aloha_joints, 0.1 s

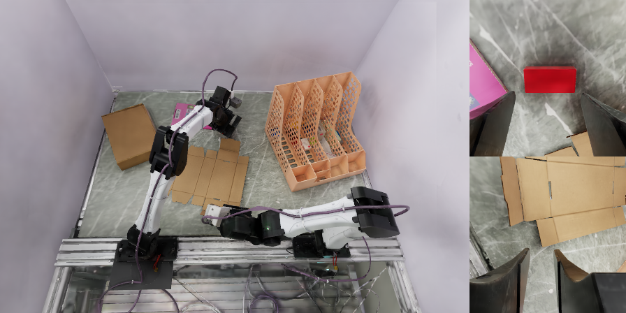R joints 89 83 46 -16 34 -5, 104 11 87, 57 48 -66, 82 -28 50, 29. L joints -26 140 120 -40 5 9, 502 45 30, 41 -30 -86, -60 -80 0, 79. Camera -183 45 949, 51 -5 -86, -2 -100 4
[-0.462, 2.451, 2.095, -0.694, 0.081, 0.159, 0.86, 1.556, 1.450, 0.796, -0.279, 0.594, -0.086, 0.32]

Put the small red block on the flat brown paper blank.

[-0.469, 2.498, 2.153, -0.678, 0.075, 0.134, 0.85, 1.233, 1.112, 0.552, -0.130, 0.222, -0.019, 0.33]
